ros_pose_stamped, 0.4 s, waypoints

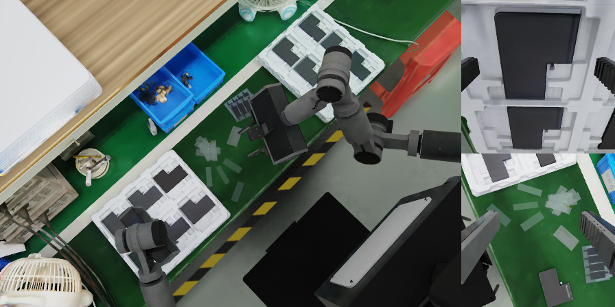R 428 -4 263, 27 37 -89, 91 -39 11, 56. L 439 303 50, -1 -17 -99, 100 -2 -1, 80. Camera 268 208 1187, 18 -17 -97, -70 -72 0
right_pose: {position: {x: 0.4277, y: -0.0044, z: 0.2626}, orientation: {x: -0.804, y: -0.545, z: -0.222, w: 0.082}}
right_gripper: {position: 0.0564}
left_pose: {position: {x: 0.4394, y: 0.3034, z: 0.0500}, orientation: {x: 0.711, y: 0.699, z: -0.062, w: 0.056}}
left_gripper: {position: 0.0805}

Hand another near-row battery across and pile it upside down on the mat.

right_pose: {position: {x: 0.4447, y: 0.0024, z: 0.2642}, orientation: {x: -0.713, y: -0.575, z: -0.327, w: 0.233}}
right_gripper: {position: 0.0555}
left_pose: {position: {x: 0.4414, y: 0.3064, z: 0.0202}, orientation: {x: 0.717, y: 0.692, z: -0.061, w: 0.062}}
left_gripper: {position: 0.0736}
